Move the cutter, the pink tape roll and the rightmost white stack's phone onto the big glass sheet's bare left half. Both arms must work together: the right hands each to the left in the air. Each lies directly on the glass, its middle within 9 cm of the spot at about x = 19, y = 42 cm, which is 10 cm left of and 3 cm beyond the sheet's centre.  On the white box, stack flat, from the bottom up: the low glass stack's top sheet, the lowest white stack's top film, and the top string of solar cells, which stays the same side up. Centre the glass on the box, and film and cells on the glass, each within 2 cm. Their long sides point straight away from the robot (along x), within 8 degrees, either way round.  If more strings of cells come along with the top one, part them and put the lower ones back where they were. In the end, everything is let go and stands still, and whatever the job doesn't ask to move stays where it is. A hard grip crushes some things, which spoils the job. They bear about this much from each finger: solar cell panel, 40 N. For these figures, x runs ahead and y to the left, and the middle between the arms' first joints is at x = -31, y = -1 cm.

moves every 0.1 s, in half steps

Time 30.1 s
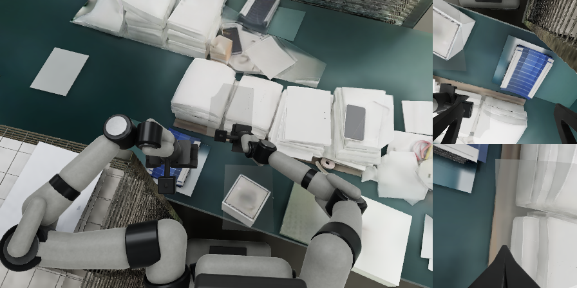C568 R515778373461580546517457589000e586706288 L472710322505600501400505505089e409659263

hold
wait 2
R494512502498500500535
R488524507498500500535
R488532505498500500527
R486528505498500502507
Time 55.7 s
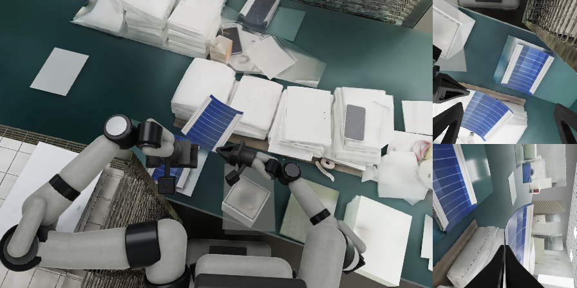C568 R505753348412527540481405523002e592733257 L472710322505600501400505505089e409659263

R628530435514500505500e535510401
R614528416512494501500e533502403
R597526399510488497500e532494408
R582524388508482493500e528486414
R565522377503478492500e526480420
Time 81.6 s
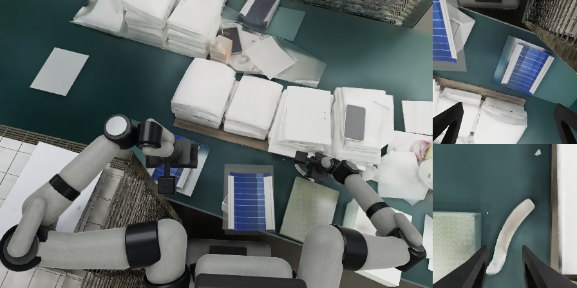C568 R591798340472596509535502594034e613701260 L472710322505600501400505505089e409659263

R502512502
R500510504
R500508506
R500510506
R502508504
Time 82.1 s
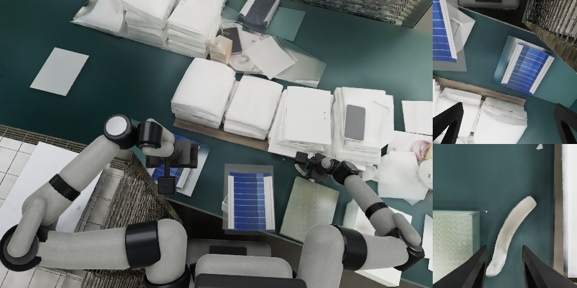C568 R591800340472596508535502594034e613702261 L472710322505600501400505505089e409659263

R500506504
R500504506
R500502506
R500502506
R502502504
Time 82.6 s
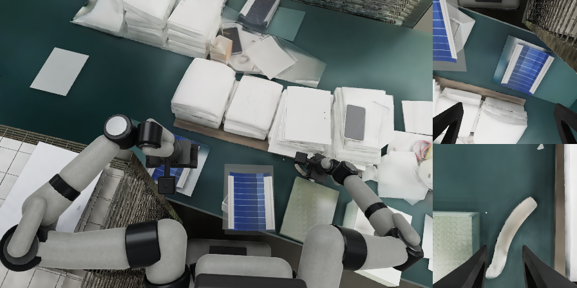C568 R591800340472596509535502594034e612703261 L472710322505600501400505505089e409659263

R502502504
hold
hold
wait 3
R500504500
R498508500
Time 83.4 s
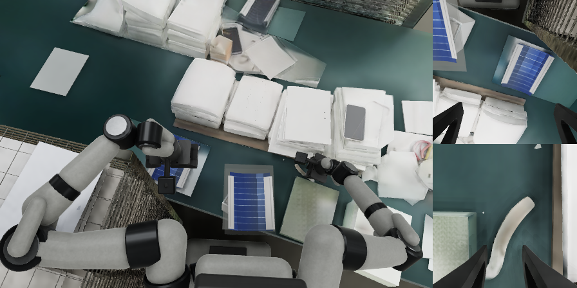C568 R591801340472596509535501594034e612703261 L472710322505600501400505505089e409659263

R498510500
R498508500
R498508500
R500508502
R498508500
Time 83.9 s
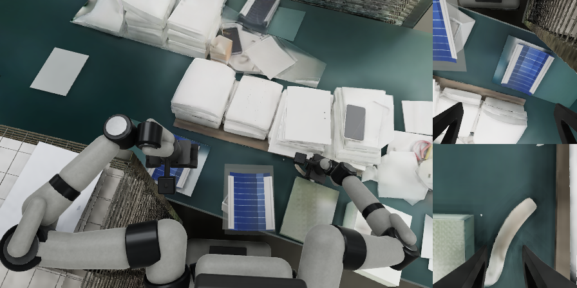C568 R591803341472596509535501594034e611705261 L472710322505600501400505505089e409659263

R498508500
R498508500
R498508500
R498506500
hold
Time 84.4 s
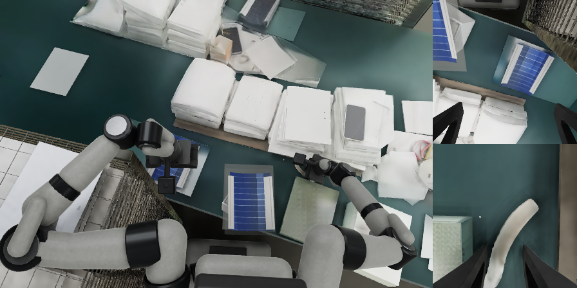C568 R591804341472596509535501594035e611706261 L472710322505600501400505505089e409659263

hold
hold
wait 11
R498504500500500500465
R498504500500500500465
R498502496500500500479
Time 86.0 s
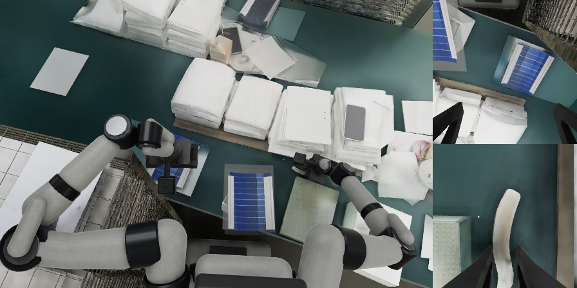C568 R591804341472596510535501594022e611706262 L472710322505600501400505505089e409659263

R498502496500500500479
R500500494500500500479
R500494494
R498488494
R500478496
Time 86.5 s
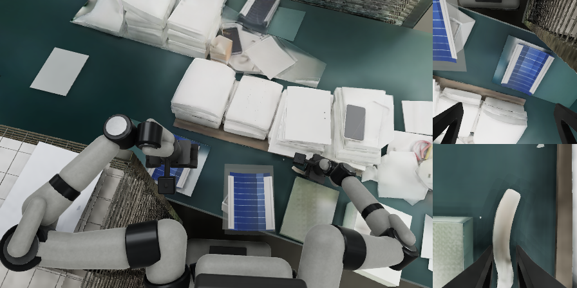C568 R590803341472595510535500594022e611705261 L472710322505600501400505505089e409659263

R502472496
R502466498
R502474500
R502488496
R500498494
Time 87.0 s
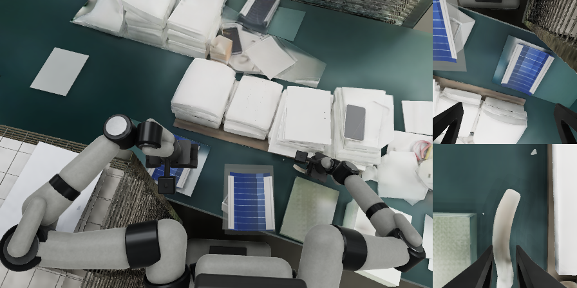C568 R591798341472595511535499594022e613702260 L472710322505600501400505505089e409659263

R498498494
R498498494
R498498494
hold
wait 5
R465476511497498512490e498502504
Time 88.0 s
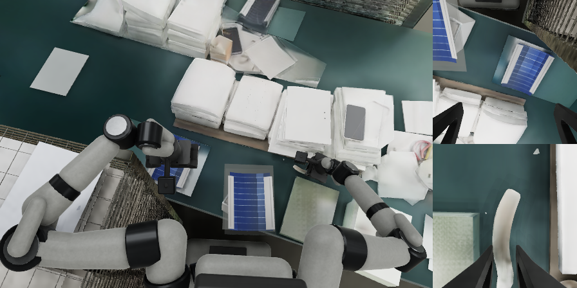C568 R590798340471595509535501594022e613701260 L472710322505600501400505505089e409659263

R388416528492492535490e497502510
R332356538492482551490e495500516
R350362531495478544490e495500516
R433434511497488520490e497500510
R492494499
